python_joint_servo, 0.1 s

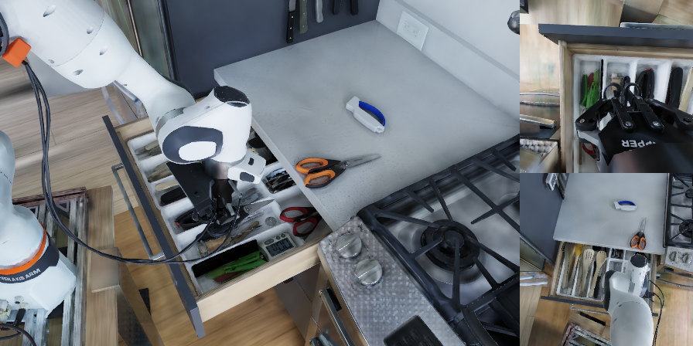R joints 3 3 4 -147 -4 140 -10, 396 35 -39, -18 -8 -98, -34 94 -2, 27. Camera 376 -559 798, 14 64 -75, 98 -21 0
arm.servo_j([0.045, 0.055, 0.070, -2.567, -0.078, 2.452, -0.179])
arm.gripper.move(0.027)

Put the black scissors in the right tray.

arm.servo_j([0.040, 0.100, 0.064, -2.594, -0.093, 2.534, -0.169])
arm.gripper.move(0.000)
